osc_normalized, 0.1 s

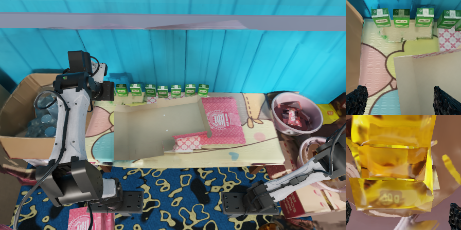R 130 -619 77, 1 -1 -100, -42 -91 1, 94. L 338 305 264, 57 0 -82, 0 -100 0, 64. Camera -147 49 854, 55 -1 -83, 1 -100 1

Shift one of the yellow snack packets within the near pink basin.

[0.000, 0.000, 0.000, 0.000, 0.000, 0.000, -1.00, 0.000, 0.000, 0.000, 0.000, 0.000, 0.000, -0.36]
